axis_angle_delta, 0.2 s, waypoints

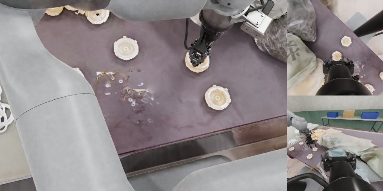R 300 -428 234, 73 34 -59, 41 -91 -2, 88. L 388 -82 35, 0 0 -100, -69 73 0, 45. Camera 49 193 844, 32 -14 -94, -25 -97 6

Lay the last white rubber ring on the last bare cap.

left position: 0.1 0.0 -0.5; rotation: -0.14 -0.81 -0.57 0.3; gripper: 4.5
